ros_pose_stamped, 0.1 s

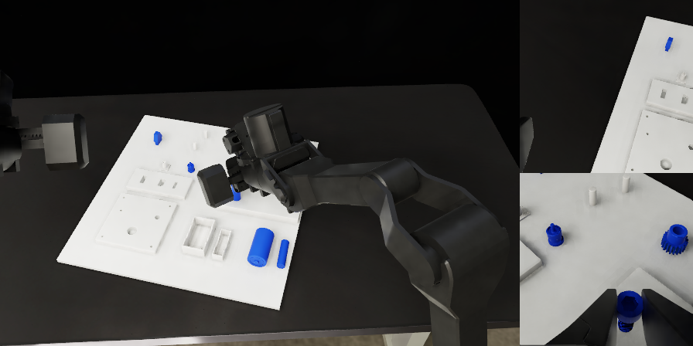R 485 -17 87, 74 35 -58, 43 -90 0, 9. L 357 253 287, 78 1 -63, 0 -100 -2, 86. Camera -120 -10 716, 68 -5 -73, -8 -100 -1
right_pose: {position: {x: 0.4851, y: -0.0166, z: 0.0868}, orientation: {x: -0.866, y: -0.197, z: -0.449, w: 0.101}}
right_gripper: {position: 0.0089}
left_pose: {position: {x: 0.3566, y: 0.2529, z: 0.2870}, orientation: {x: -0.903, y: 0.001, z: -0.430, w: 0.008}}
left_gripper: {position: 0.0858}

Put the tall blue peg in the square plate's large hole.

right_pose: {position: {x: 0.4665, y: 0.0389, z: 0.0909}, orientation: {x: -0.856, y: -0.238, z: -0.443, w: 0.122}}
right_gripper: {position: 0.0029}
left_pose: {position: {x: 0.3566, y: 0.2529, z: 0.2871}, orientation: {x: -0.903, y: 0.001, z: -0.430, w: 0.008}}
left_gripper: {position: 0.0860}
